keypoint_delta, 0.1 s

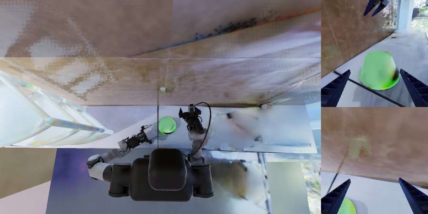R 212 1088 260, -13 57 81, 99 0 16, 103. L -56 1207 85, 87 2 49, 49 5 -87, 102. Camera 1319, 0 97 24, 100 0 0

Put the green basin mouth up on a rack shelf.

L507502503502496491501502501
